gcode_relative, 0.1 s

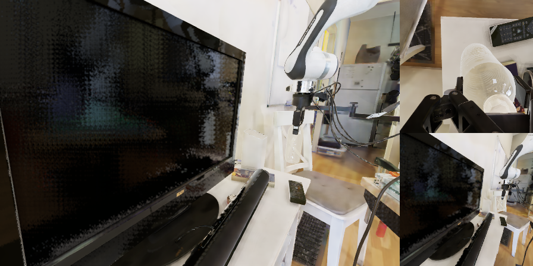R 475 275 239, 1 0 -100, -93 36 -1, 63. Camera -453 505 410, 95 22 -22, 23 -97 4

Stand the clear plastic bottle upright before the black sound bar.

G91 G1 X-0.2 Y0.2 Z0.3 A0.0 B0.0 C0.0 S23.7
